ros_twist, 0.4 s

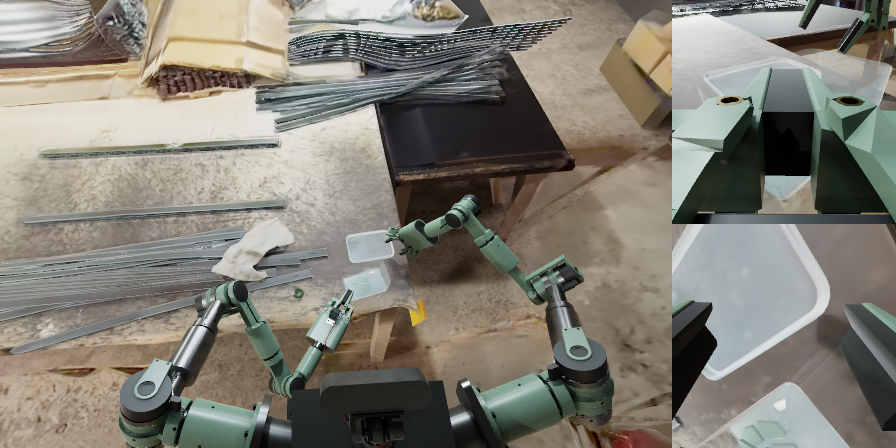R 588 -177 71, 27 39 -88, -50 -72 -48, 58. L 402 3 100, 85 -51 -14, -52 -86 0, 0. Camera -117 48 1321, 55 -1 -84, -6 -100 -2

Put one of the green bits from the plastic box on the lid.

right_twist: {linear: {x: -0.001, y: 0.002, z: 0.006}, angular: {x: -0.03, y: 0.03, z: 0.00}}
right_gripper: {position: 0.060}
left_twist: {linear: {x: -0.002, y: 0.000, z: -0.002}, angular: {x: 0.00, y: 0.00, z: 0.00}}
left_gripper: {position: 0.000}
